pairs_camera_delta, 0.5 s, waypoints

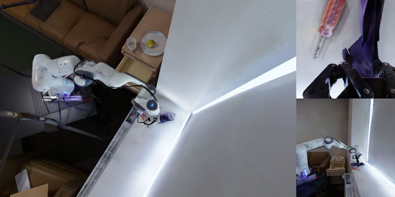R 53 140 1367, 9 28 96, 61 -77 16, 49. Camera 1452, 0 -22 -98

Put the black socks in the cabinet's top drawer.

position x=-44 y=-39 z=-104 rotation rx=+0.4 ry=-1.7 rz=-1.4 grip=-39
